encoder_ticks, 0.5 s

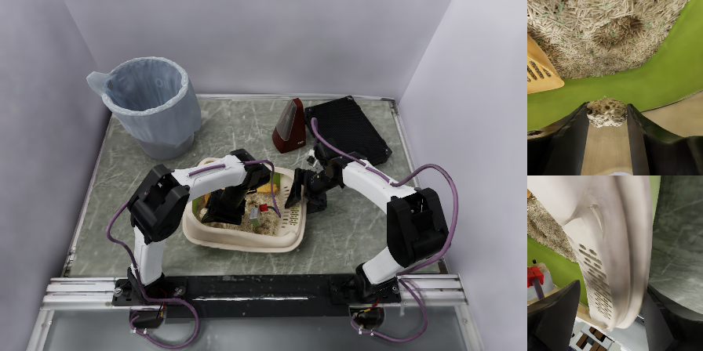R joints 20 89 56 -42 -29 30, 229 -116 86, 4 53 -85, -8 -84 -53, 60. L joints -49 113 84 -83 -9 45, 206 149 84, -14 38 -92, -98 6 17, 40. Camera -177 8 946, 52 -3 -86, -1 -100 2
2278,3066,2689,1572,1716,2393,60,1496,3332,3001,1101,1947,2565,40

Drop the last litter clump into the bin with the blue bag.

2278,3066,2689,1572,1716,2393,21,1494,3313,3008,1091,1956,2565,0
